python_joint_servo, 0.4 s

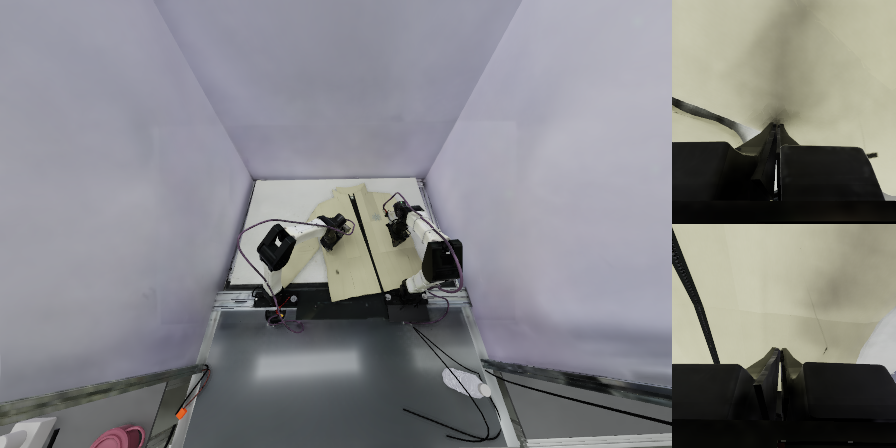R joints 5 89 63 -61 -3 -8, 242 -277 92, 5 6 -100, 23 -97 -5, 0. L joints -45 110 75 -46 1 -1, 244 55 33, 9 -12 -99, -69 -72 2, 0. Camera -153 16 959, 51 0 -86, -1 -100 -1
right.servo_j([0.085, 1.554, 1.108, -1.066, -0.060, -0.137])
right.gripper.move(0.000)
left.servo_j([-0.790, 1.927, 1.309, -0.804, 0.015, -0.023])
left.gripper.move(0.000)

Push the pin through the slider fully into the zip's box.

right.servo_j([0.022, 1.738, 1.272, -0.869, -0.030, -0.235])
left.servo_j([-0.789, 1.950, 1.285, -0.747, 0.017, -0.013])
